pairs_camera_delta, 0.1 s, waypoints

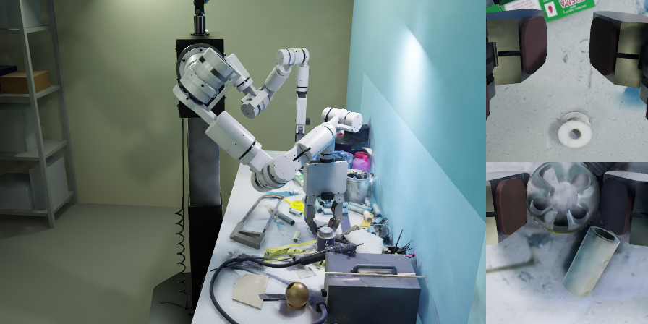R 303 260 1838, 0 94 34, -99 6 -16, 51. L 257 -38 2227, 0 94 35, -11 34 -93, 38. Base. Camera 884, 0 -94 -34

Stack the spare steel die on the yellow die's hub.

R: position x=-2 y=+4 z=-1 rotation rx=+0.0 ry=+0.0 rz=+0.4 grip=-10 | L: position x=-1 y=+0 z=+0 rotation rx=+0.0 ry=+0.4 rz=-0.5 grip=-1
